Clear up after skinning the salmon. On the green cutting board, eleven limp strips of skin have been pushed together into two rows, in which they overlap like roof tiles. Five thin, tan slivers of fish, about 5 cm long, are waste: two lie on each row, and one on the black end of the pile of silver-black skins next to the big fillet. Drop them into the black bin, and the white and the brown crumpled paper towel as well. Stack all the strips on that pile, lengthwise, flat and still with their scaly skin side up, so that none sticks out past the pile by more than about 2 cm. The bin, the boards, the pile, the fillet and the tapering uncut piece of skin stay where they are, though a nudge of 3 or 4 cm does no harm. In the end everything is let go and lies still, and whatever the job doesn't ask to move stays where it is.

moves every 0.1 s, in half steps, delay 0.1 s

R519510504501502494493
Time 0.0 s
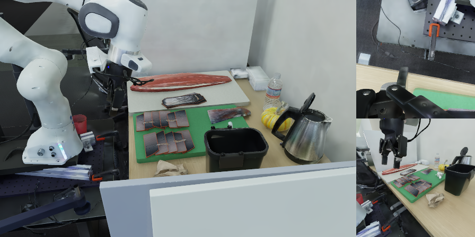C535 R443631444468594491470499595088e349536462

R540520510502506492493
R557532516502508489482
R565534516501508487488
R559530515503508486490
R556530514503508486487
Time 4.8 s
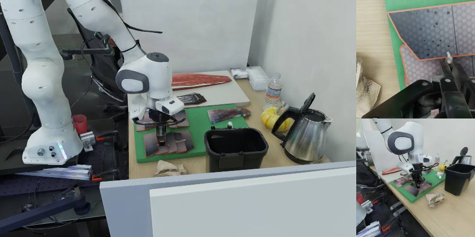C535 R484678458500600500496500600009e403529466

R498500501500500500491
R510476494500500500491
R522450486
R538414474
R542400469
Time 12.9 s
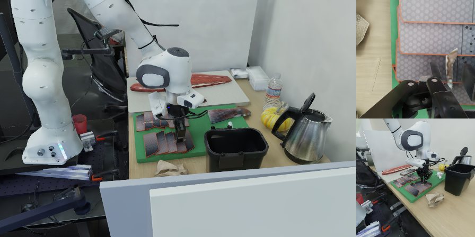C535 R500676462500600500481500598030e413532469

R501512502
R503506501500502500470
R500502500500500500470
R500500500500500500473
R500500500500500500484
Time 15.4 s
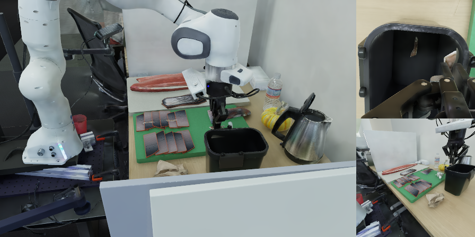C535 R530638432500600500482500598010e420534465

R520496480
R523500473
R518502479
R513498487
R510496489
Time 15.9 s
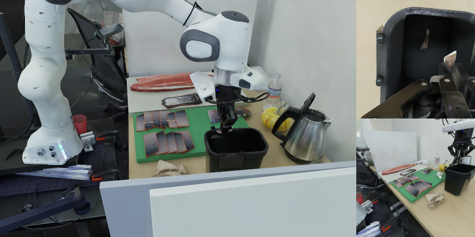C535 R535638427500600500482500598010e425537464

R511500488
R511502488
R510500489
R506498491
R504498495501500502520
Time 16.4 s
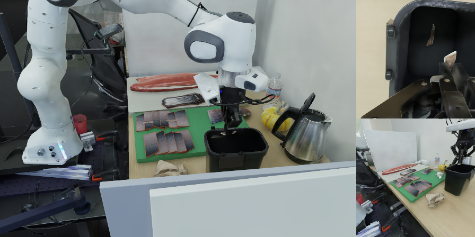C535 R538638425500600500482500598010e428539464

R501500497501500502520
R501498497500500500520
R499498498500500500510
hold
hold
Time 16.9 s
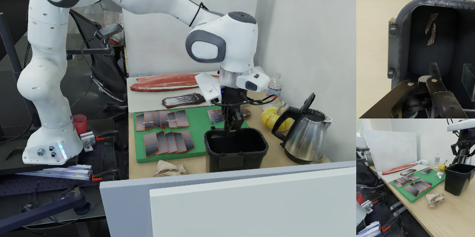C535 R538638424500600500482500598030e429539464

hold
hold
R482500516
R465500534
R450500548
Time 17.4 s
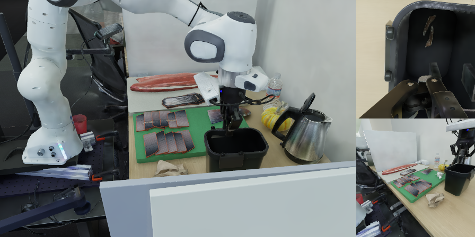C535 R536638426499600501482499598030e427538464

R447500547
R450502544
R451502545499498498500
R450502548
R449502546
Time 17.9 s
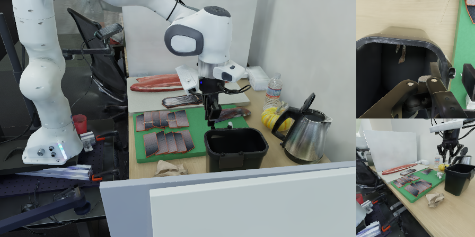C535 R523638439500600501481499598030e413532465

R451504545
R451510545
R451512545
R451516545497498499500
R452520544
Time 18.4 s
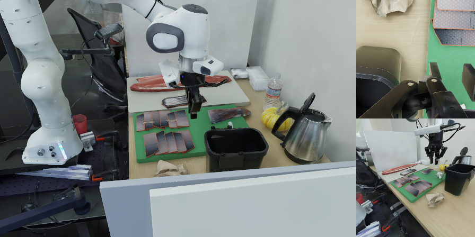C535 R510640452499600501480499598030e399528465

R454524543
R456528542
R456528542
R456530542
R457530541499498498500
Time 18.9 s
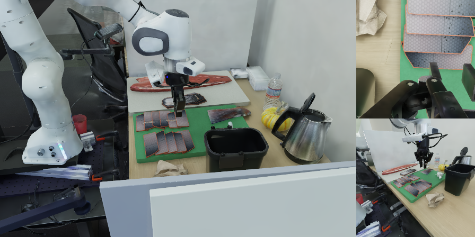C535 R497647463499600500480500598030e390527465

R455530540
R457532541
R457532541
R457530541
R456530542
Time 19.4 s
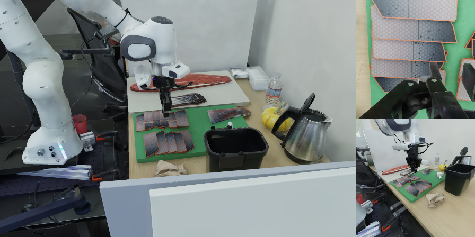C535 R486655474499600500479500598030e384527465

R456530542500498500500
R457532544
R462528541
R477516527
R481512519
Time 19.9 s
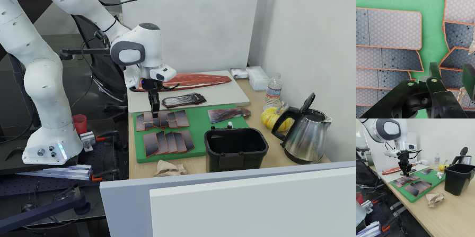C535 R475662485499600500478500597030e381527465

R481512519
R477516524
R484512520
R489508512
R490506511
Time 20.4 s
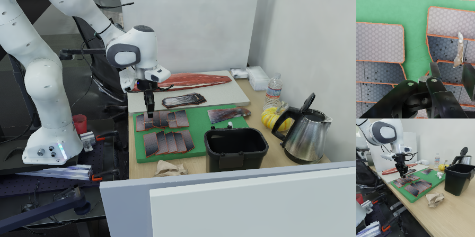C535 R470666489499600500478500597030e380527465

R490506511
R491506513
R492506510
R492506510
R496504505
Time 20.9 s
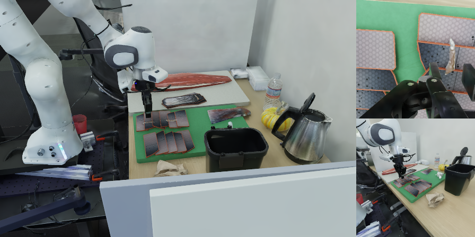C535 R467667491499600500478500597030e380527466

R500502504
R501500502
hold
R500516504
R500528507501502497500
R501534509501504497500
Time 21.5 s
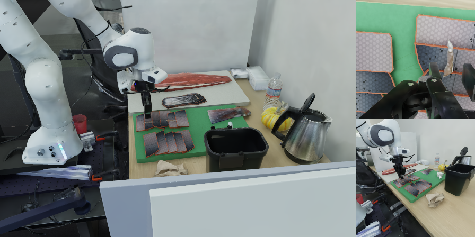C535 R467669492499600500478500598030e382527466

R500524507
R502516506500504500500
R502514506
R502516506
R500514504
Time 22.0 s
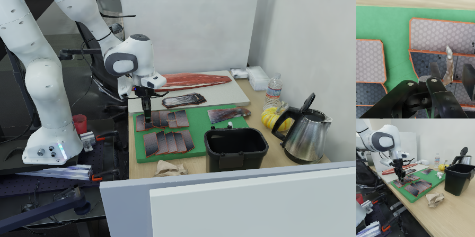C535 R467675493500600500481500598030e388527469

R500514504500502500500
R500510504
R502506503500502500470
R501502502500502500470
R501500502500500500473
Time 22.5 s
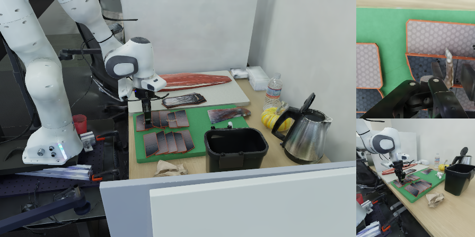C535 R467677494500600500482500598022e391527470

R501500502500500500483
R501500502500500500492
R501500502500500500492
R500502500500500500492
hold
R513480487
R526460477
R542430457
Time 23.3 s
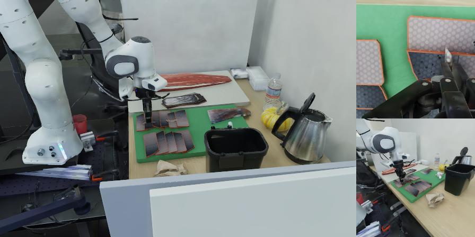C535 R469675493500600500483500598009e390527469

R546416450
R550412445
R549414446
R546420450
R545422451
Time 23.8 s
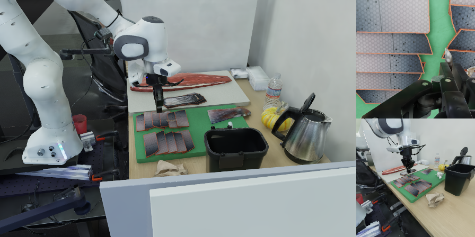C535 R482654480500600501483500598009e380527465

R541436456
R537450458
R537468458
R542474454
R547482451
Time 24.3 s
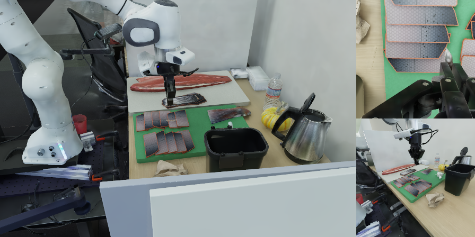C535 R493640469500600501483500598008e382527464

R549488450
R548496449
R549498450
R547498451
R548498453
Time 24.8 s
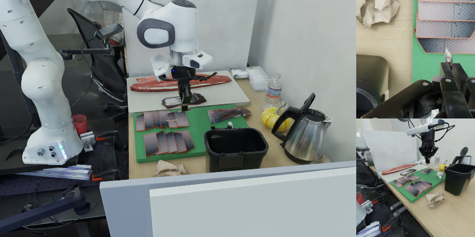C535 R506638457500600500482500598008e393528465

R549500450
R547498451
R547498451
R547498451
R547498451
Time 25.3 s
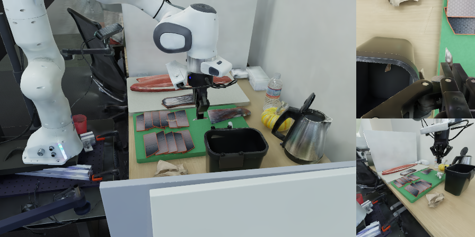C535 R518638444500600500482500598008e407530465

R547500451
R547498451
R544498453
R527496471
R522496479
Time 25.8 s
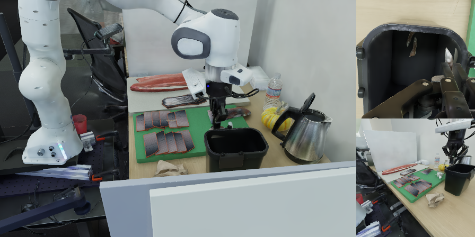C535 R530638432500600500482500598008e420534465

R519496478
R522500472
R517500478
R514496484
R510496486
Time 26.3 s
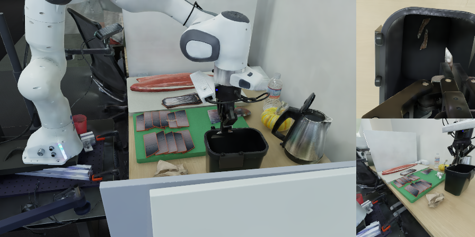C535 R535638428500600500482500598008e425537464

R509498487
R509500487
R509498487
R509496487
R504496491500500500522
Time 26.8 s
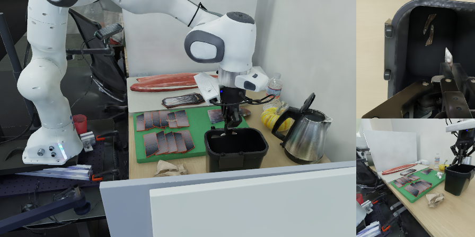C535 R538638425500600500482500598008e428539464

R500498496500500500522
R496498498500500500521
R496498498500500500511
R498498497
R498498497
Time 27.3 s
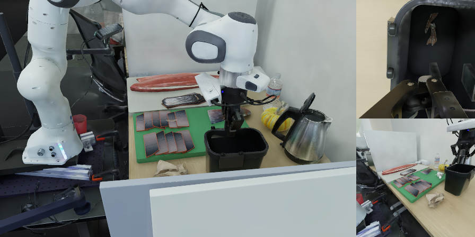C535 R539638425500600500482500598030e428539464

hold
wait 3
R487500520
R473500540
R464498558
R461500558
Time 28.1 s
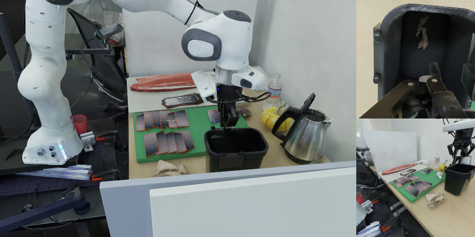C535 R535638430500600501482499598030e425537465

R462502552
R463504554
R462502557498502501500
R461504555
R465510553499502498500
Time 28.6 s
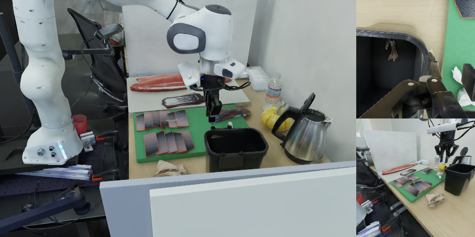C535 R525638445499600501483499598030e413532466

R464516551
R465518553
R467522552497502499500
R468528551
R467532549
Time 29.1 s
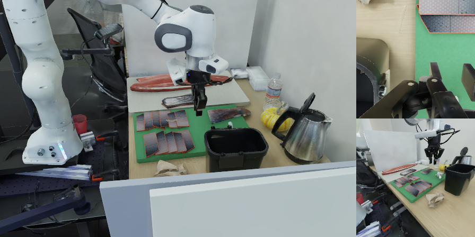C535 R515643460499600500484500599030e405529467

R467530549499502498500
R468530546
R471534547
R471534547500502500500
R469534548
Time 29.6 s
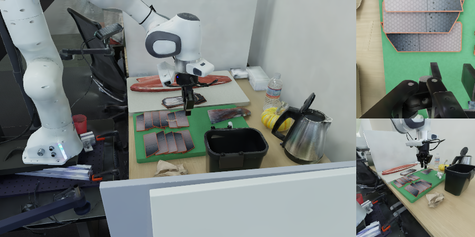C535 R507652473499600500485500599030e402529468

R470532550
R471534551
R470532550499502498500
R471530544
R484518527
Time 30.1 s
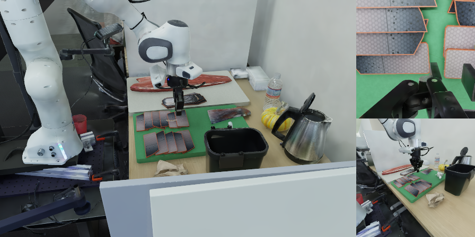C535 R498661486499600500486500599030e401528470

R488514519
R489514521
R485518526
R491514520500502500500
R496510512
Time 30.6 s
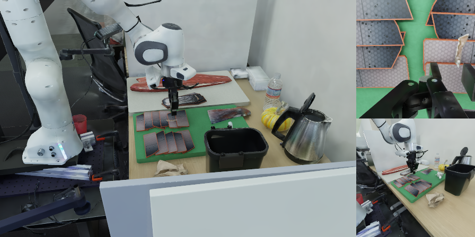C535 R494665492499600500486500599030e401529471

R496508512
R495508515
R494508513
R496508512
R495508510
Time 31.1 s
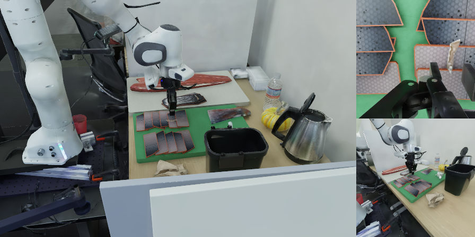C535 R492667495499600500486500599030e402529472

R499506506
R502502503
hold
hold
hold
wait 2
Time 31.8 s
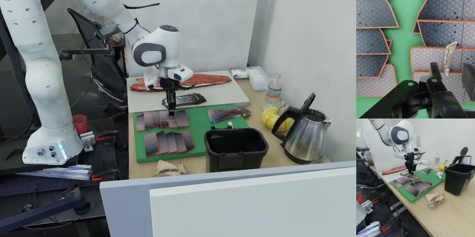C535 R492667496499600500487500599030e402529473

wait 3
R499516503501514497500
R499528506501526497500
R496526505500516500500
R499516503500506500500
R502512499500504500500
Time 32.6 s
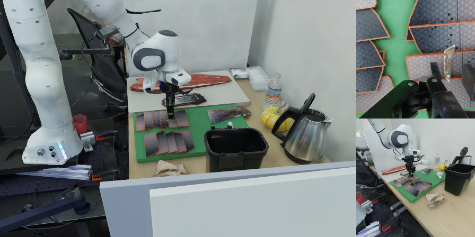C535 R491672497500600500499500600030e406530474

R500518500500504500500
R500518500
R500512500500504500500
R498512501
R498516501500502500500
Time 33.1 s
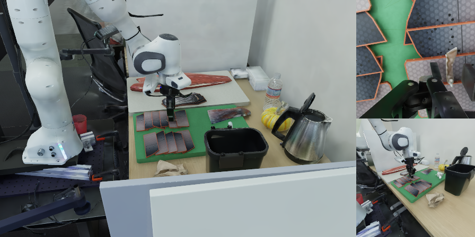C535 R491676497500600500502500600030e409531475

R501510502
R500504500500502500470
R500498500500500500470
R498498501500500500473
R497498499500500500484
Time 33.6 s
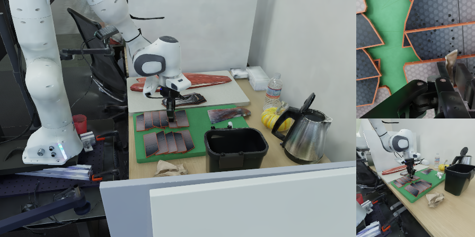C535 R492677497500600500503500600013e410531476

R497498499500500500490
R497500499500500500490
R500500500500500500490
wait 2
R509478485
R519458469
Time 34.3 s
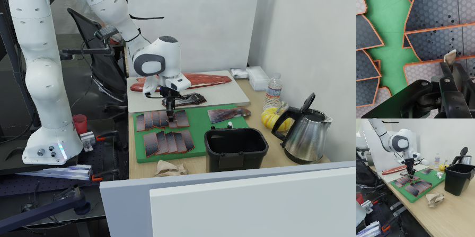C535 R492677497500600500504500600010e409531475

R531428448
R537418439
R540414437
R539416438
R536420442
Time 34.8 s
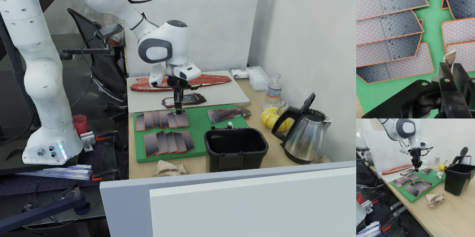C535 R501658483501600501504499600010e401528470

R535422443
R531440448
R528454451
R532472449
R538478443
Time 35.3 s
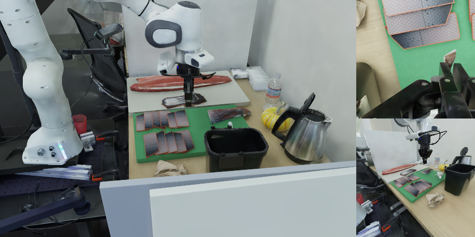C535 R509641469500600501504499600010e398528467

R538484443
R537490446
R539496445
R539502442
R539502442
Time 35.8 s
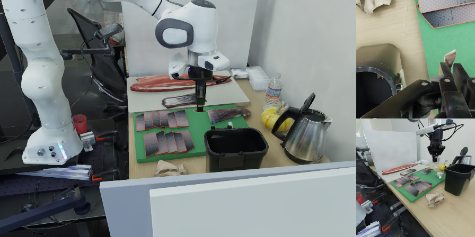C535 R519638454500600500504500600010e406530467

R539498442
R539498442
R539502442
R540502444
R535500447
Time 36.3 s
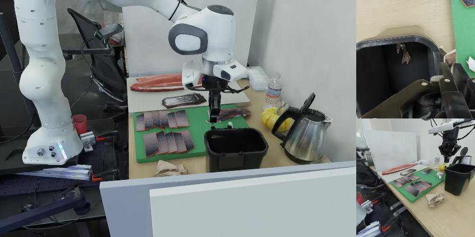C535 R529638439500600500504500600010e417533466

R522500467
R517500475
R520500476
R520502468
R516502476
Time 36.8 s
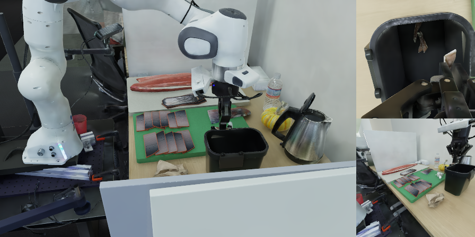C535 R535638430500600500504500600010e423536465

R512500485
R510500486
R509502485
R508502486
R509500487
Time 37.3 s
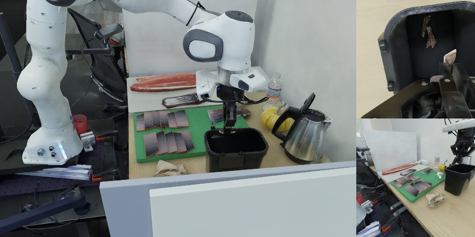C535 R537638426500600500504500600010e427538464

R507500489
R505502492500500500520
R502502496500500500520
R502500499500500500520
R502500499500500500510
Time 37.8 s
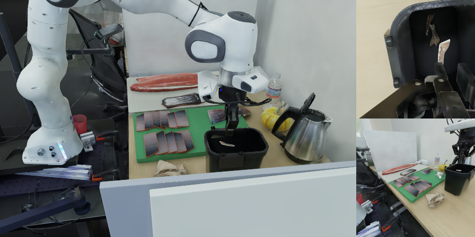C535 R538638424500600500503500600024e428539463

hold
hold
hold
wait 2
R508502521499494503509
R516502544500490504509
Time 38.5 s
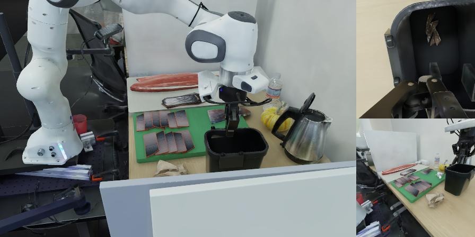C535 R539638424500600500503500600031e429539464

R525500562499488506522
R525498562497486507515
R522498554497488507512
R524500556499488506518
R525500558498486504515
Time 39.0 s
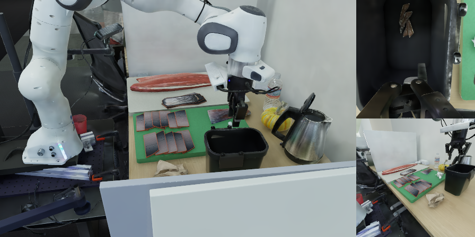C535 R544638440495600500491500600054e433542467

R523498559496486505516
R523506559497486507527
R524516556498486508517
R523520552499486506517
R521528548499484506509
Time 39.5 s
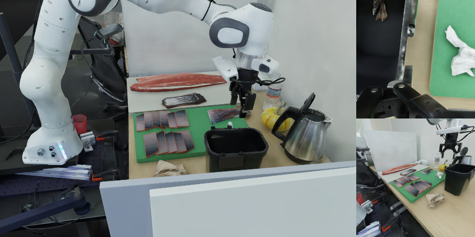C535 R551640456490599497477500597083e440547471

R518536543497484507500
R518540536497486507500
R512524523497492502500
R506516513498494501500
R504520510499494503500
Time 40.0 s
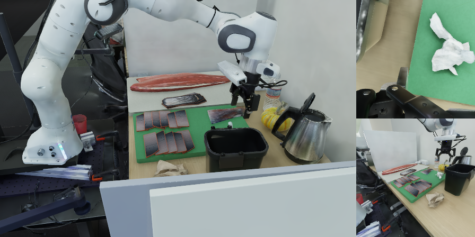C535 R555649466486599495466500594087e446554474

R506530513499494503500
R506524510
R504512507498496501500
R502510506
R503514505498496501500
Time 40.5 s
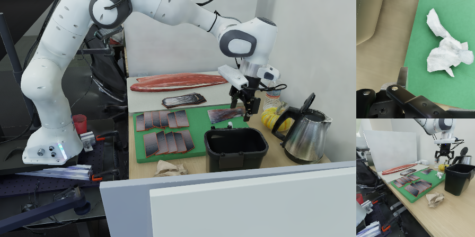C535 R555654469484599494462499592087e449557475

R505512504
R506510506500496500500
R503508505
R501504502
hold
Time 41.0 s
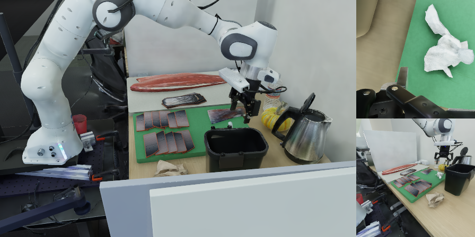C535 R556657470484598494459499591087e450558476

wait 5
R493522504501500494500
R489542509504500491500
R483560511504500488500
R485554510504500491500
R490532506503500493500
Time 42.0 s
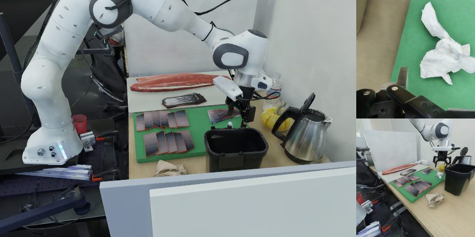C535 R554666471490599495459500591087e448556476

R495524503
R497524499
R499530498
R502528499
R501518502
